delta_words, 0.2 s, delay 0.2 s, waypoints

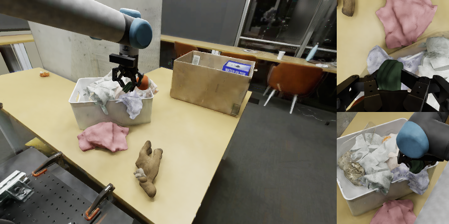R -160 323 682, -10 99 2, -98 -10 16, 28. Camera 549, 4 54 84, 100 -7 0

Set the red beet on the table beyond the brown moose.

R right 2 up 19 near 28 tipaway 0 close 28
